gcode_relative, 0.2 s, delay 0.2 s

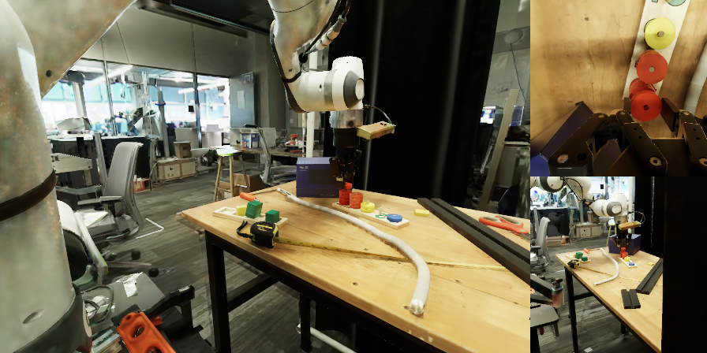R 731 152 79, 9 2 -100, -100 -4 -9, 36. Camera 53 -282 267, 63 75 -21, 76 -64 -2

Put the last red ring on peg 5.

G91 G1 X1.6 Y0.3 Z-0.4 A0.0 B0.0 C0.0 S22.0
